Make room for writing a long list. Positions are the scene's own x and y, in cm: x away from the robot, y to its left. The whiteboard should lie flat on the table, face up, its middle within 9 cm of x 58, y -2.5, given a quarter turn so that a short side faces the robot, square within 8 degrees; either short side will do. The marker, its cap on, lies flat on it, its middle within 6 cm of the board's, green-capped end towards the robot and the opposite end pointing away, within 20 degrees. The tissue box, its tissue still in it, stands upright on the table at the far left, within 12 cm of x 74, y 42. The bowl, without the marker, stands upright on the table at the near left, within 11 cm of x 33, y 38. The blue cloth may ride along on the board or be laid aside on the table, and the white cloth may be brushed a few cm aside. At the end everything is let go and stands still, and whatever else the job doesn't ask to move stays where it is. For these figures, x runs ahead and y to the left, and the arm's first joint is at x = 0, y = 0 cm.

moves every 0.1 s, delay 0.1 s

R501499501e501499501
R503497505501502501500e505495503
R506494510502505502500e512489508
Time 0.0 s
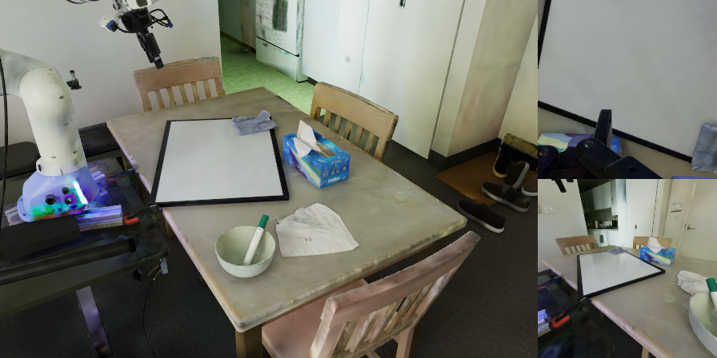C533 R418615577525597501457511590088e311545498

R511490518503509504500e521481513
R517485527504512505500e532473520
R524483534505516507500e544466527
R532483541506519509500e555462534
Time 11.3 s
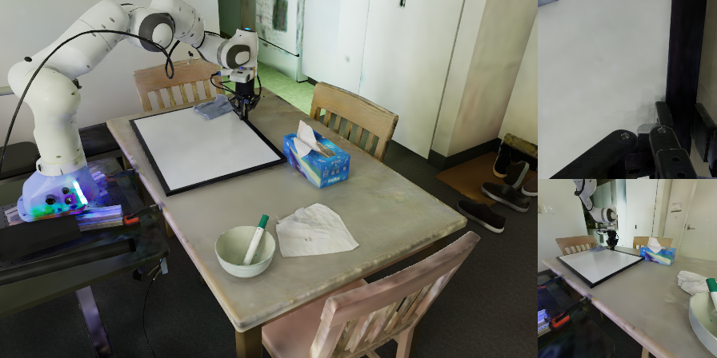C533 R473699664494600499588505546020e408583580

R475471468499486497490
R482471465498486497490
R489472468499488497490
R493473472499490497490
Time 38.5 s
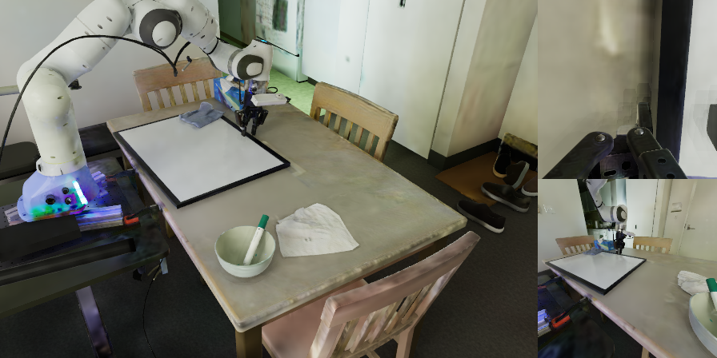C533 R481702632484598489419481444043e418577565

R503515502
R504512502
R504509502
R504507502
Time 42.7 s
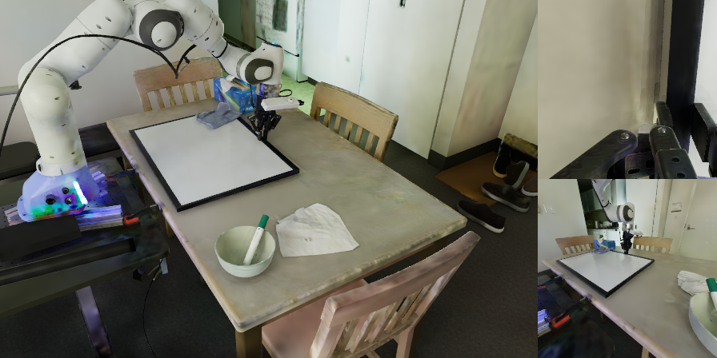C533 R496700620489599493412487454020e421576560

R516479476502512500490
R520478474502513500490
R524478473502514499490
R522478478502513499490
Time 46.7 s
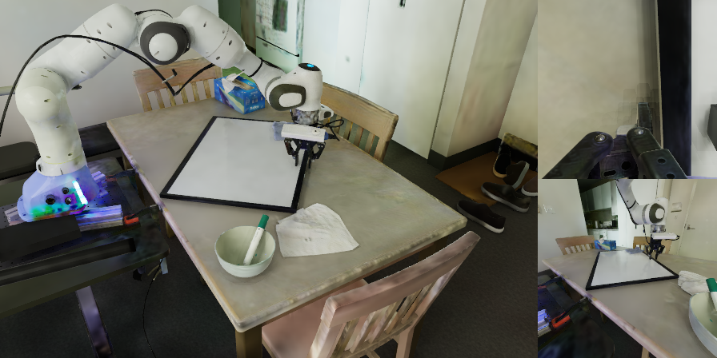C533 R531702577498600500404498528043e430582545

R496497500
R498497500
R500497500
R502500500501498504500
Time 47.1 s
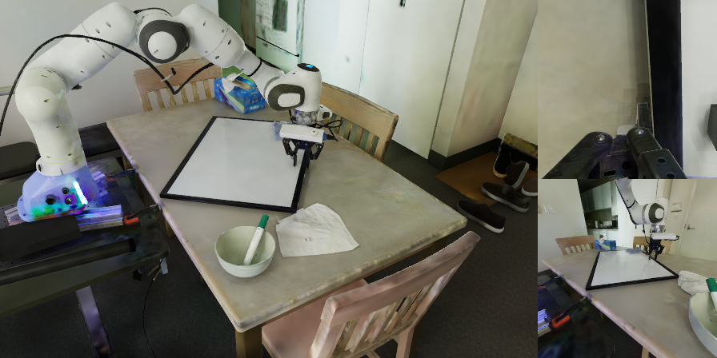C533 R529702577497600501404497528043e430581545

R503503499502496508500
R503503499502496508500
R507506500503494509500
R508510501503493511500
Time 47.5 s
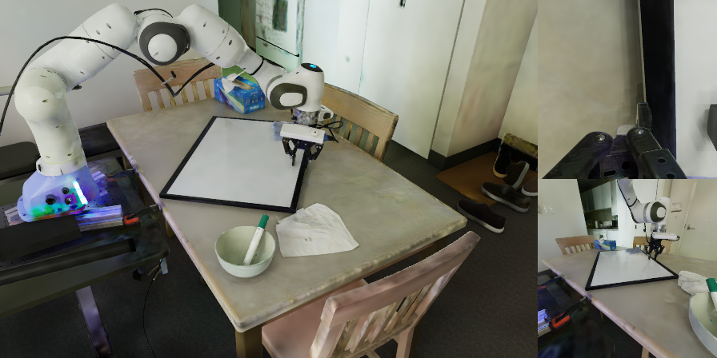C533 R528701576490599502404490526043e431584543

R509512502503494510500
R509513502503494509500
R509513503502495506500
R509510503502496503500
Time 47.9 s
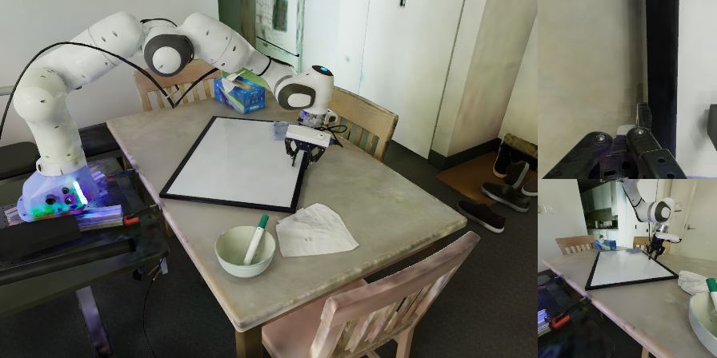C533 R528703576483598503404482523043e433589542

R509507504501497502500
R507506503501497501500
R506506503501497501500
R506506503
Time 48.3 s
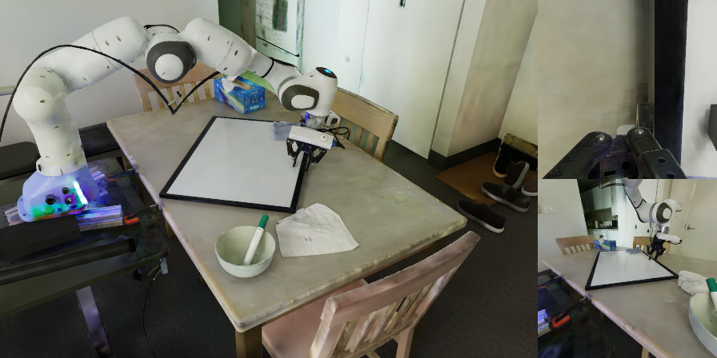C533 R528703576480598504404480522043e434593542

R507506502
R507506502
R507505502
R507505502
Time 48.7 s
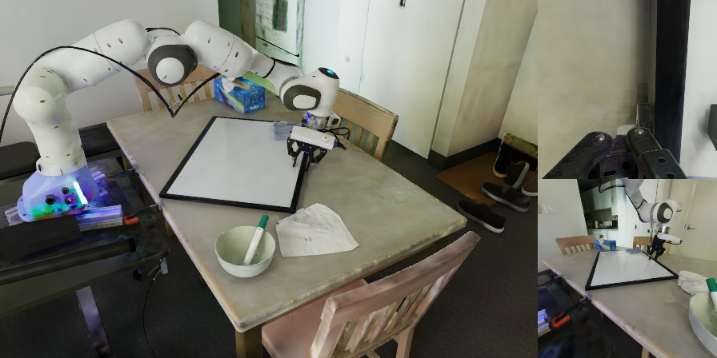C533 R528703576479598504404479521043e434594542

R507505502
R507505502
R507505502
R507505502
R508503500500499498500
R508501499500498498500
R508502499500498498500
R508502499
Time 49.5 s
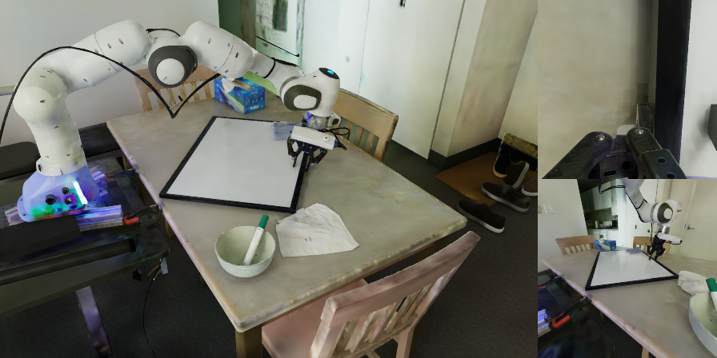C533 R528703576479598504404478519043e434595542

R508501498500499497460
R508501498500499497460
R509502498500500497460
R506504499500500498470
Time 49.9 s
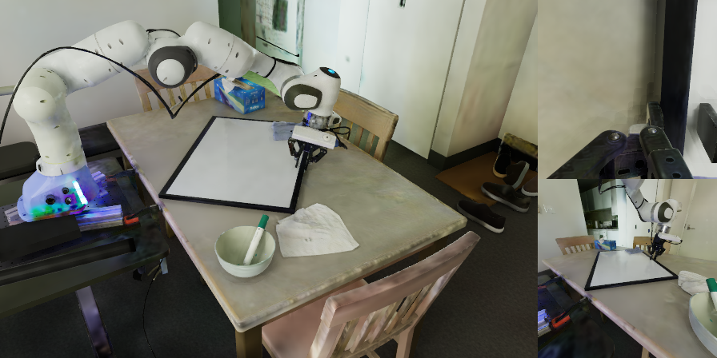C533 R529703576479598504404479519020e434595542

R506502499499500498480
R506502500499500498480
R506502500499500498480
R506502500
R506502500
R506502500
R506502500
R505492500
R504482500499500496490
R504476500499500496490
R504469500499500495490
R504465497498503494490
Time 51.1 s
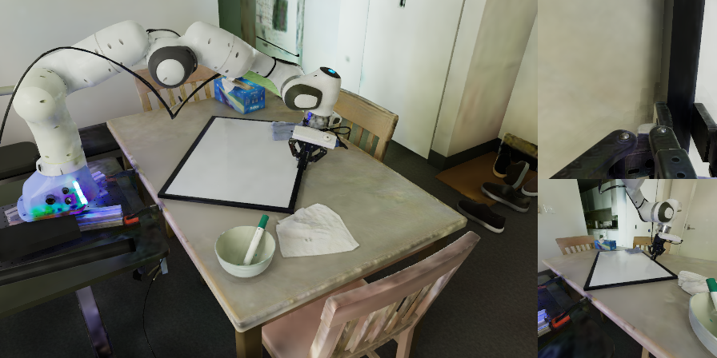C533 R529703576479598504404479519020e434594542

R505462495498506493490
R505462489498510493490
R505464484498515493490
R504467477497520493490
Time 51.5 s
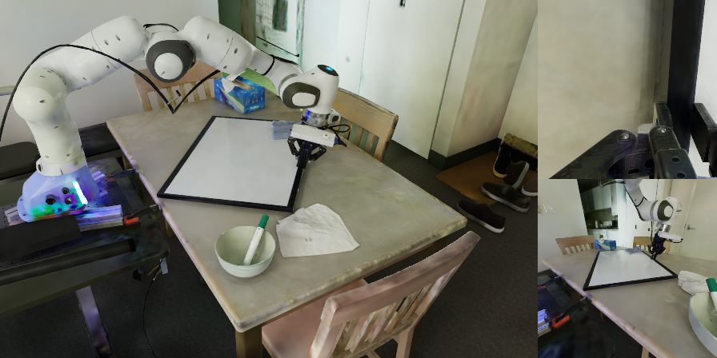C533 R529700574482598504405481523020e433589541

R504468472498523493490
R502469468498524494490
R500469466498523494490
R498468464497522494490
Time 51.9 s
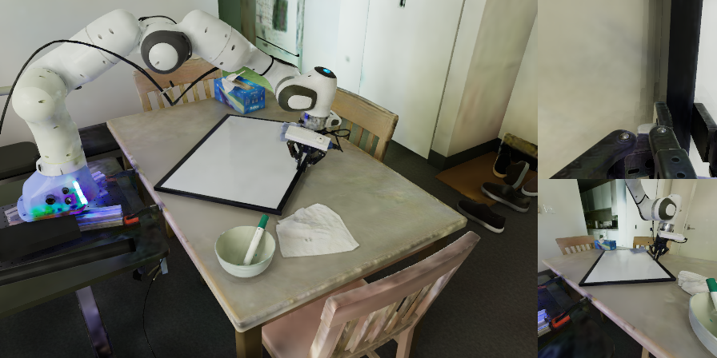C533 R528700567484599506409483538020e432583539

R496468464497521493490
R494468466497521493490
R491468468498520493490
R489468470498520493490
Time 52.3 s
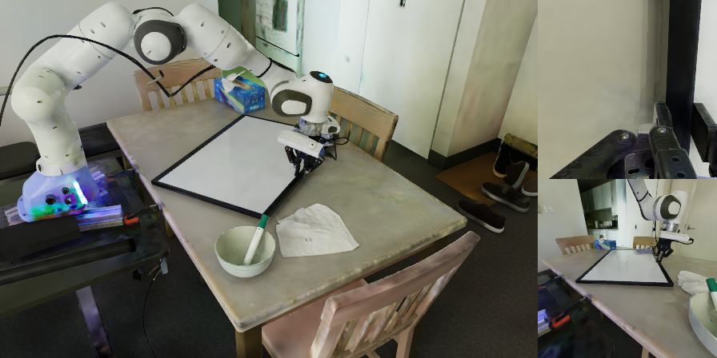C533 R525700556487599506417486554020e430576536

R487468472498521493490
R485468474497521493490
R484469476497521493490
R482469479497521493490
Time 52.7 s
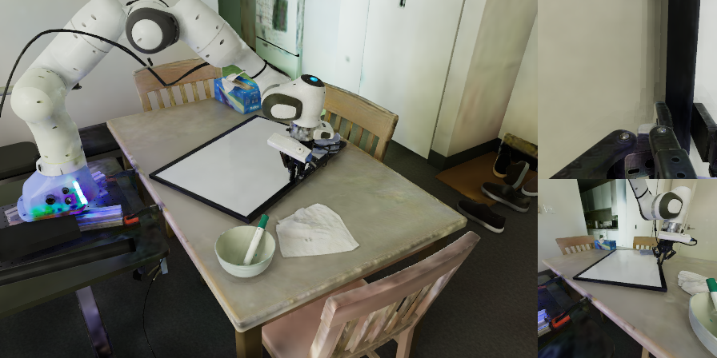C533 R521700549489599506424488564020e427570534

R481469480497521493490
R480469483497521493490
R479468484497521493490
R478468486497521493490
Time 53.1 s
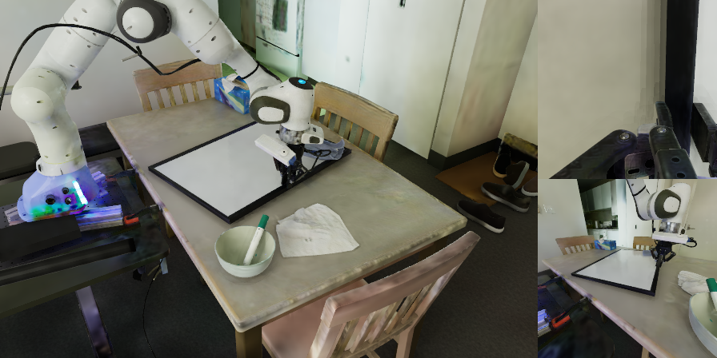C533 R513700544491599505435490575020e424564534

R477468488497521493490
R479469490497519493490
R482469491497518493490
R487470493497515492490
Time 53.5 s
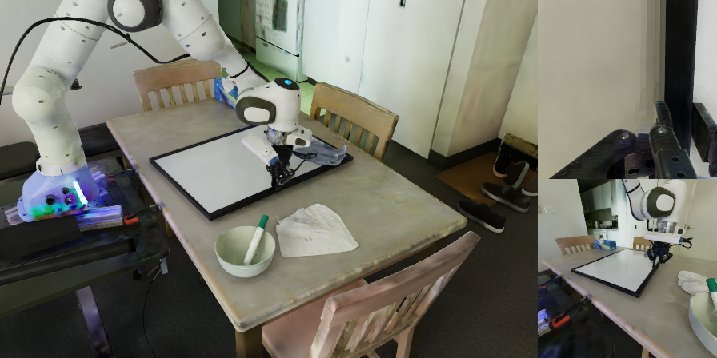C533 R505699541492600504447493585020e419558535

R492470494497513492490
R498475495497510493490
R503481496498508493490
R507487497499507493490
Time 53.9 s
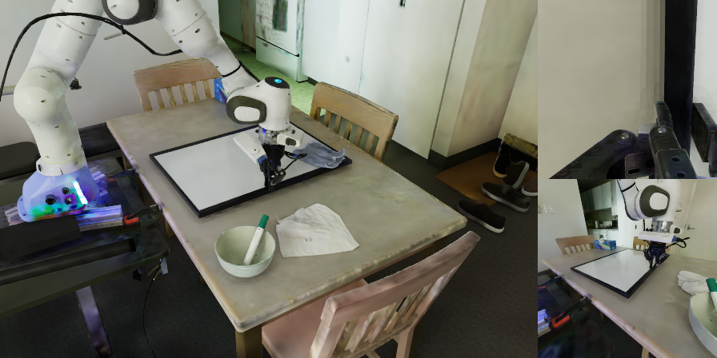C533 R501699541493600502451495587020e418556535

R509493496499507493490
R511496497499506494490
R513499498499506494490
R514495498499505494523
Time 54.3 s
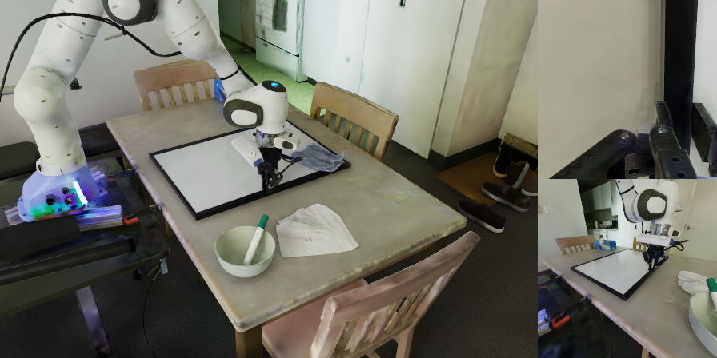C533 R500702540493600502452495587020e418556536

R514494498499505494523
R514494498499505494523
R513493499499505494514
R512492499499504495505
